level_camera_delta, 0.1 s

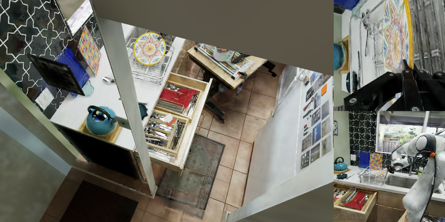R -71 1282 1434, -68 56 -48, 26 79 55, 4. Camera 1693, -1 86 51, 100 1 0

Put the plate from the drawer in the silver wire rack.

R500507508503501501496
